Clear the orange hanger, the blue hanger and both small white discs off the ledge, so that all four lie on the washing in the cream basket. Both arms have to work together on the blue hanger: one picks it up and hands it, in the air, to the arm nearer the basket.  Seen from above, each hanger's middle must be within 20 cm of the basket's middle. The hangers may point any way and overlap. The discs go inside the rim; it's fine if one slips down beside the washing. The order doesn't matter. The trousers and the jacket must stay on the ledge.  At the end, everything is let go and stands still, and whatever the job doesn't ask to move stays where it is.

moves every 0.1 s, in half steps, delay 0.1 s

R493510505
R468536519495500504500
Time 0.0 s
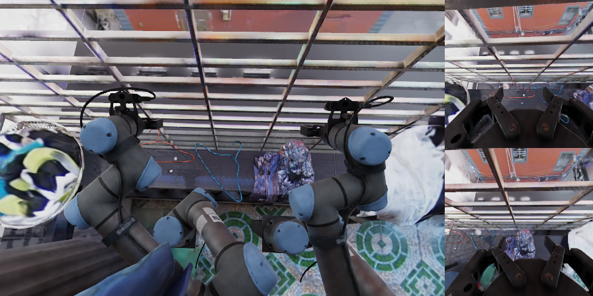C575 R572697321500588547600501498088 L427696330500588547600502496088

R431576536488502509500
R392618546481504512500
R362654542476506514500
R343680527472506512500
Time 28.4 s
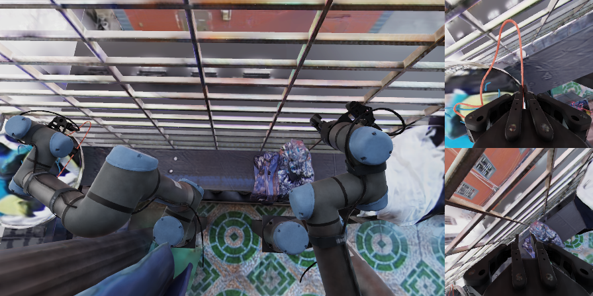C575 R572696321500589546573532440030 L322762320500600501591501458004

L308506453500444500497
L341512451500452500497
L380512456500462500497
L428510469500476500497
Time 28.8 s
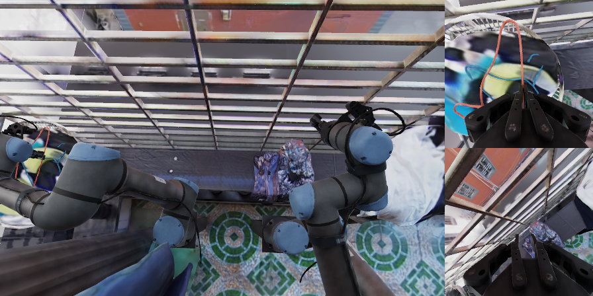C575 R572696321500589546573532440030 L289762313499600501600501491004

L467504485501490498497
L493502496
hold
hold
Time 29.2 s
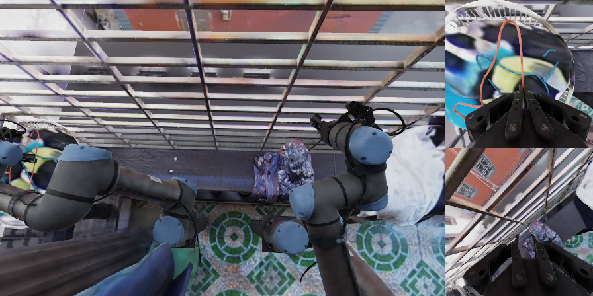C575 R572696321500589546573532440030 L282763310500600501600500498004

hold
L499514497
L500526500
L500536500
L500534500
L500530500
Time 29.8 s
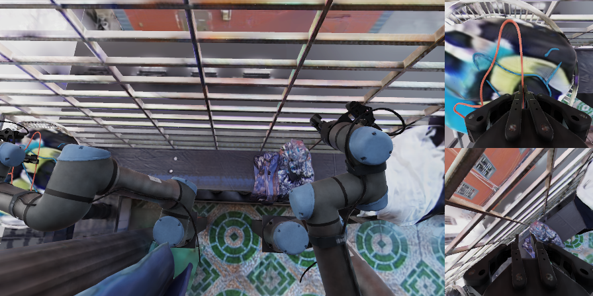C575 R572696321500589546573532440030 L282767310500600501600500498004

L502524501
L502520501
L502514501500500500535
L502510501500500500535
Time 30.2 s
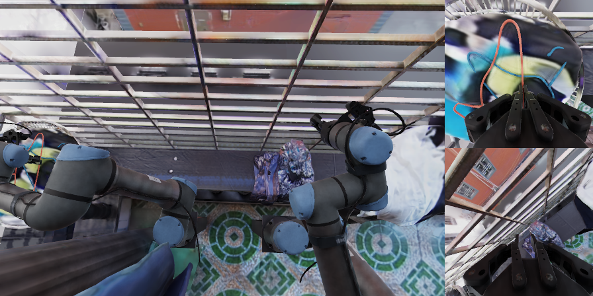C575 R572696321500589546573532440030 L282771310500600501600500498004

L502506501500500500535
L502504501500500500523
L500500500500500500511
L502498501
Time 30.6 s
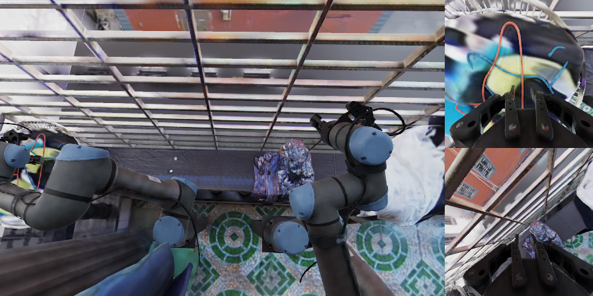C575 R572696321500589546573532440030 L282771310499600501600501498038

L502486501
L500474500
L500464500
L500462500
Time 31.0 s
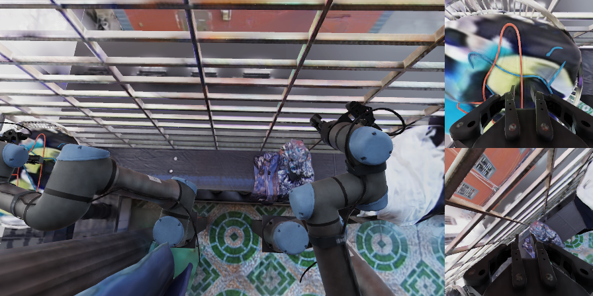C575 R572696321500589546573532440030 L282769310500600501600500498038

L500462500
L497470501
L497482501
L498492499
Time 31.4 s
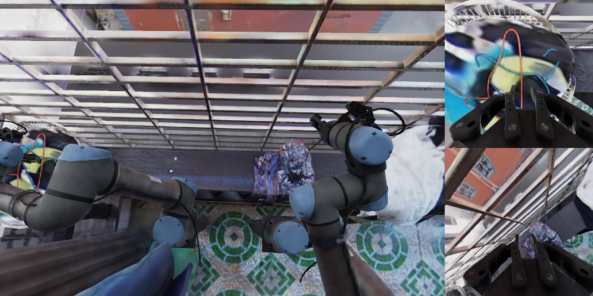C575 R572696321500589546573532440030 L282764310500600501600500498038

L500496500
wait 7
L509500505
L534498517
L574498536500496500500
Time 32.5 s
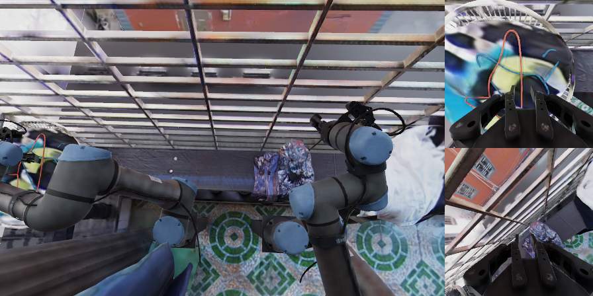C575 R572696321500589546573532440030 L283763310500600501600500498038

L617496554
L656498563500492500500
L690502564498492499500
L718510555498490499500
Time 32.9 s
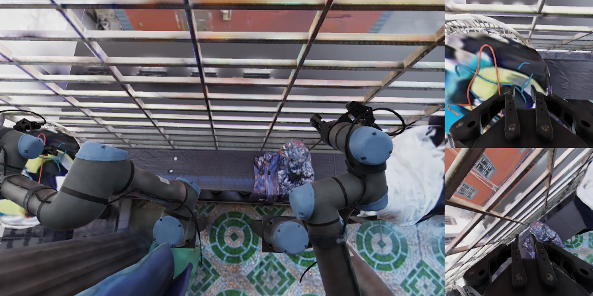C575 R572696321500589546573532440030 L305763320500600501600500502038

L740518545498490499500
L756526526500490500500
L763536505500488500500
L764546480500488500500
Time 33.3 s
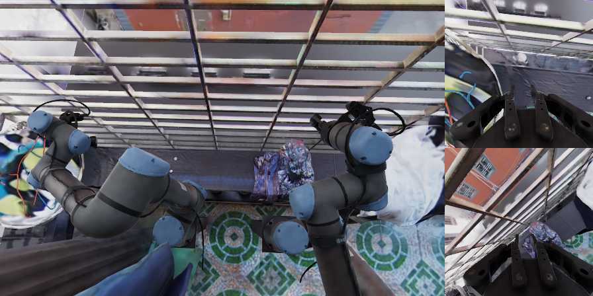C575 R572696321500589546573532440030 L348766327500600501600500508038

L754556461500488500500
L739564443500490500500
L717568430500490500500
L690568423498492499500
